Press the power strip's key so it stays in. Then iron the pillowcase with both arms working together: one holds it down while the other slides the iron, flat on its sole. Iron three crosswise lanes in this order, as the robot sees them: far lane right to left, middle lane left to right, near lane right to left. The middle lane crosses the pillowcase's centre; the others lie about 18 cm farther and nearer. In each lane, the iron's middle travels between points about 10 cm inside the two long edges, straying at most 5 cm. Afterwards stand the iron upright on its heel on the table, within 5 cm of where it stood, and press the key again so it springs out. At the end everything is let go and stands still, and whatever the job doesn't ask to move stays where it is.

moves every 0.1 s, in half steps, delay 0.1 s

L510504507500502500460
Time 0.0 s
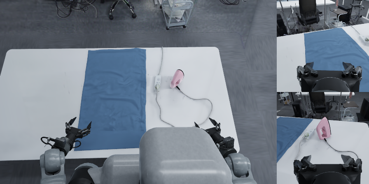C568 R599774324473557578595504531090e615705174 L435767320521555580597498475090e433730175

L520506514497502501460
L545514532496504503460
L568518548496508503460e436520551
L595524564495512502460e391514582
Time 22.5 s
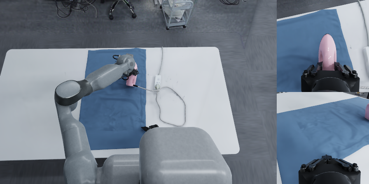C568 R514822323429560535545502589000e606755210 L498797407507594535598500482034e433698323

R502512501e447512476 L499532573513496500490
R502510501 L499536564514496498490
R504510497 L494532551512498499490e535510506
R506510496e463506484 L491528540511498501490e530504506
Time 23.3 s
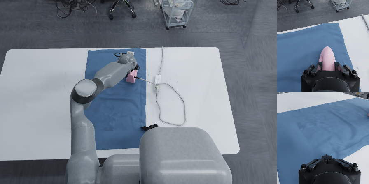C568 R513823324428560536546502589000e595757206 L501806426509588547599499483033e446701326

R504508496 L491506500
R504508496 L491506500
R504508496 L491506500
R504508496 L491506500
R504508496 L491506500
R504508496 L493504501
R504508496 L494504499
R504508496 L494504499
R504508496 L496504500
R504508496 L496502500
R504508496 L496502498
R504508496 L496502498
R504508496 L496502498
R504508496 L496502498
R504508496 L496502498
R504508496 L496502498
R504508496 L496502498
R504506496 L483502498
R504504496 L471500499
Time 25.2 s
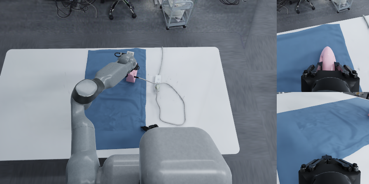C568 R513823324428560536546502589000e595757206 L500806426508588548599500483033e446702326

R504506496 L440500499500496500490
R504506496 L422502499
R504506497 L411502500500496500490
R504506497 L411500498
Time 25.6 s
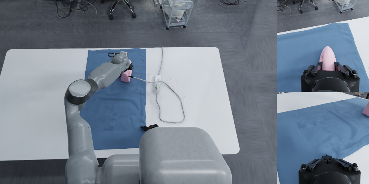C568 R513823324428560536546502589000e595757206 L488806426507587548599500485033e439700325

R504506497 L413500499499496502490
R504506497 L413500499499494502490
R504504497 L415500500
R504504497 L411500500500496500490
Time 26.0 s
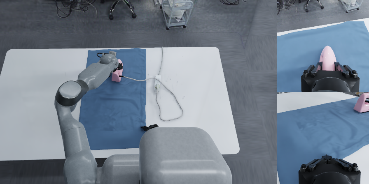C568 R513823324428560536546502589000e595757206 L471806427505587548599500488033e430699322

R504506497 L408500500500494500490
R504506497 L408500500e470484489
R504506497 L407498502500496500490e476484490
R504504497 L404498503499494502490
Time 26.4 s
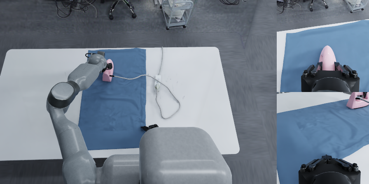C568 R513823324428560536546502589000e594757206 L454807426505587548600500490033e423697319

R504504497 L417496492
R504504497 L434494480
R504504497 L466492452501504498490
R504504497 L495490430501508498490
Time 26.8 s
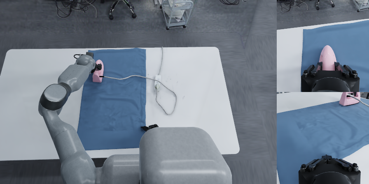C568 R513823324428560536546502589000e594757206 L438807423502588548600501493033e416695315

R504504497 L516492416499510497490
R504504497 L525492414500512496490
R504504497 L525492414500512496490
R504504497 L521492414499512497490
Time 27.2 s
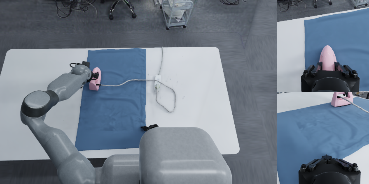C568 R513823324428560536546502589000e594757206 L435807407504588548599502488033e403690305

R504504497 L523492415499512497490
R504504497 L521492414500510496490
R504504497 L525494421500510496490
R504504497 L531496426500510496490
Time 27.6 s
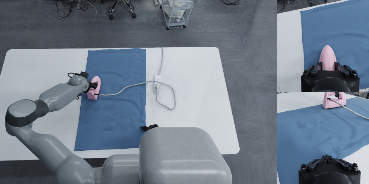C568 R513823324428560536546502589000e594757206 L436807390507588547598502482033e394687296

R504504497 L558494451500508496490
R504504497 L580494471499506497490
R504504497 L603494487499506497490
R504504497 L614496492500506496490
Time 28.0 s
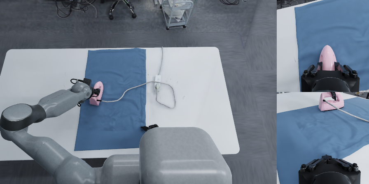C568 R513823324428560536546502589000e594757206 L443807381507588547598503479033e392686293

R504504497 L615496495501506494490
R504504497 L610494495500506496490
R504504497 L608494494500506496490
R504504497 L610494495500506496490e535528533
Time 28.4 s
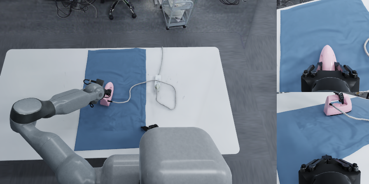C568 R513823324428560536546502589000e594757206 L461807381509588548597503478033e398689300

R504504497 L610494495500504496490e536534531
R504506497 L614494492498504495490
R504506497 L612494492498506495490
R504506497 L606494495500506496490
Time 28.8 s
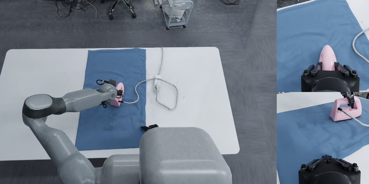C568 R513822324428560536546502589000e594757206 L479807380510588547597502476033e405694307

R504504497 L598494493
R504504497 L591494488e540532523
R502504496 L566492462500500496490e516532504
R502504496 L545490438498496495490
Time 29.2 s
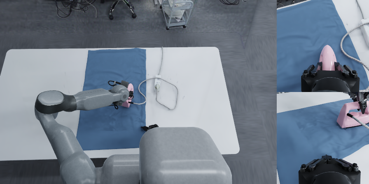C568 R513823324428560536546502589000e594757206 L494807378510587547597502475033e413698312

R504504497 L528490418497494496490
R504504497 L524490413499494497490
R501504498 L521490410500494496490e480532474
R501504498 L519490409500492496490e479538471
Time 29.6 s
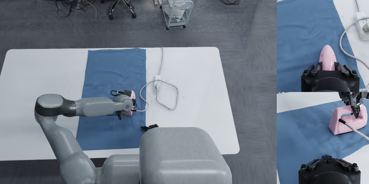C568 R513823324428560536546502589000e594757206 L497807363507588548598503481033e411702310

R502504496 L519492409500492496490
R502504496 L522492408498494495490
R501504498 L514492415500494496490
R501504498 L506494422500494496490
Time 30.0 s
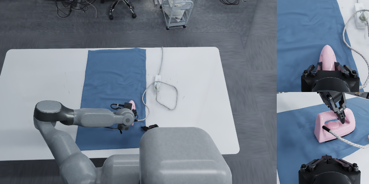C568 R513823324429560536546502589000e594757206 L497807346504588548599502488033e408708305

R501504498 L481494448499496497490e469514464
R501504498 L456494471499496497490e453500451
R501504498 L433494491499494497490
R501504498 L424494500
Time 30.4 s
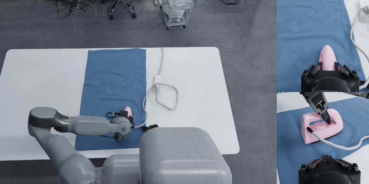C568 R513823324429560536546502589000e594757206 L490808337503588548600501492033e401710298

R501504498 L418494503501496498490
R501504498 L417494505
R501504498 L419494504500496500490e448478425
R501504498 L416494502500494500490e453480420
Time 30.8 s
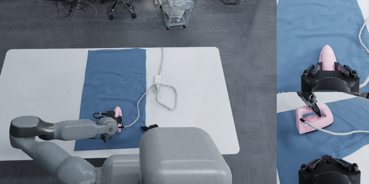C568 R513823324429560536546502589000e594757206 L473808336502588548600501494033e390703285

R501504498 L419494504501494498490
R501504498 L419494506
R501504498 L418494508501496498490
R501504498 L412496509503492499490
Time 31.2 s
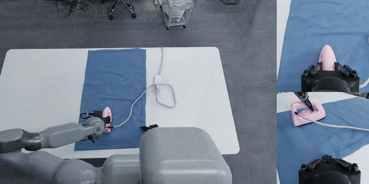C568 R513823324429560536546502589000e594757206 L456808336501588547600500497033e382698270

R501504498 L419494510502494501490
R501504498 L426494510502496501490
R501502498 L448494510e490490457
R501500498 L466494510e495496470
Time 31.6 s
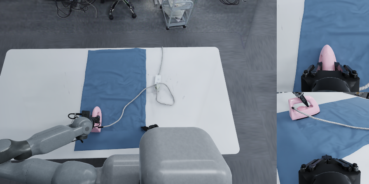C568 R513823324429560536546502589000e594757206 L441808336499588548600501500033e378693259

L489496508
L495494509
L500494509
L502494510
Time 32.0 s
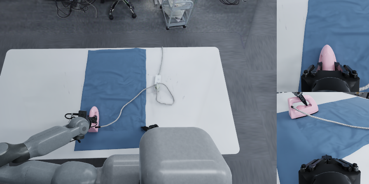C568 R513823324429560536546502589000e594757206 L438808336499588548600501500033e377692256

L503494508
L503494508
L501496507
L501496507
L502496505
L503496504
L503496504
L503498504
L504498502
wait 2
L501498503494498499514
L501500503487498500514
L500500509472500502513
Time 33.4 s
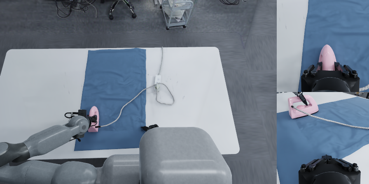C568 R513823324429560536546502589000e594757206 L438807337499589545600500501038e378693257

L497506505459500502505
L495500520454500502500
L490504520447500502500
L489504521456500502500
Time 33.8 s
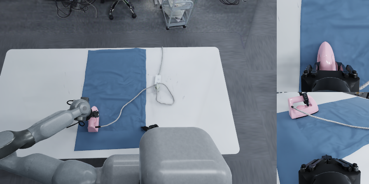C568 R513823324429560536546502589000e594757206 L440808337500599515600500500046e382692270

L481502520466500505500
L475502505474500507500
L470502505485500508500e566416583
L476506499493498505500
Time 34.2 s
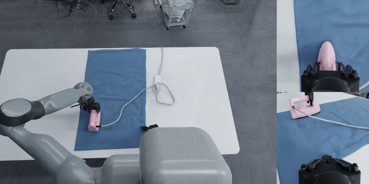C568 R513823324429560536546502589000e594757206 L440808341500600494600500500047e394676295

L482506495
L491504495
L494504495
L494504495
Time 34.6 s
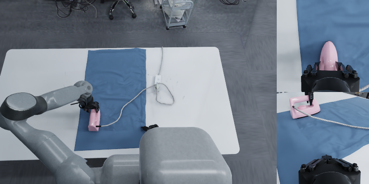C568 R513823324429560536546502589000e594757206 L438808341499600492600501500047e397672299

L496502496
L497502496
hold
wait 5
L500500500500500500460
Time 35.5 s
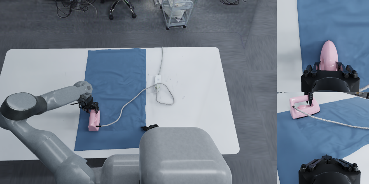C568 R513823324429560536546502589000e594757206 L438808340499600491600501500047e397671299

L500500500500500500460
L500500500500500500463
L500500500500500500464
L500500500500500500464
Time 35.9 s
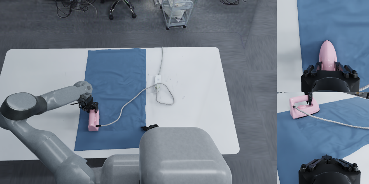C568 R513823324429560536546502589000e594757206 L438808340499600491600502500037e397671299

R505490498 L505488498505504498490
R508478497 L510478498513508497490
R522448500503500499500 L526446497528518494490
R529420505504502502500e502486479 L542418497539526489490e452450413
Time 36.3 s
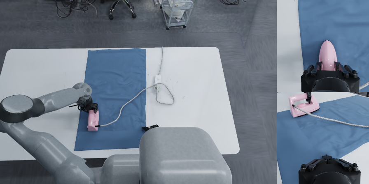C568 R516821322429562535546503589000e595756204 L438806340498600499600502496037e394670293

R561406508505514503540e499474457 L564394490551534483490e438460374
R587406510505524503540 L575382484560542483490
R608420503504528502540 L608394481557538480490
R619428504504532502540 L635412481551534479490
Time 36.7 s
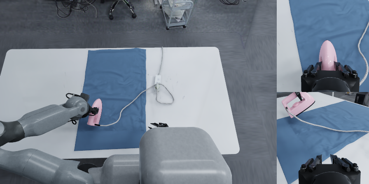C568 R530806323433561543556502583033e596751196 L447786340510593535596501472037e382666271

R623436504504534502540 L649442485539530480490
R622436503504534502539e506440440 L649468488531522480490
R623436504504534502523e511440447 L649484490524520483490
R623438500502532501510 L649488490522520484490e541530610
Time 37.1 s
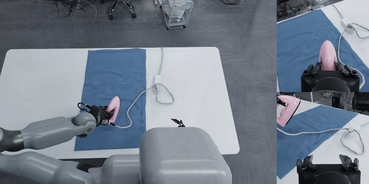C568 R555794324445559559574503567083e594741184 L474776339529578556590499455037e382670271

R623438501504534502500 L651488494524520483490e548554609
R623436504504534500500e492454462 L652488496523518480490
R615440502504532502500e509454469 L652490505522518482490
R605444501503528499500 L646492518524516483490e577578595
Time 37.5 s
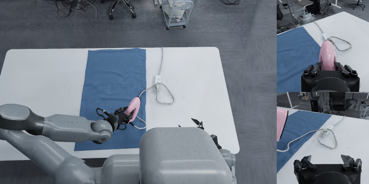C568 R580783324460558571588504547089e593733177 L503774338544564563583498444037e393679293

R584452502503522499500 L640494537523516480490e573588573
R567456505504518500500e513470487 L634498550522514480490
R543468504504512500500e531460487 L625500572522510482490
R521480499501504498500 L619502583522508482490e576574541
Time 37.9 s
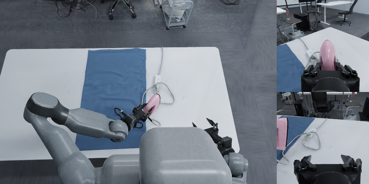C568 R598776324472557577595505532089e594727174 L531775345558547566576498435037e409693310

R504486502 L607504599522508482490e565576526
R497488505e527472496 L597508610518506482490
R493488505e534464495 L584510621517502484490
R488494501 L583508625517502484490
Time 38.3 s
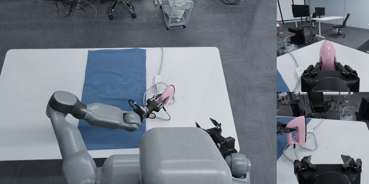C568 R601775324474557578595504529089e599723173 L552778362567532567572498430037e424707317

R490492502 L577508626517502484490e570568504
R489490504e520476497 L574508629517502484490e574576495
R496492504e526468497 L567508626514500485490
R494500499 L563506619515500488490
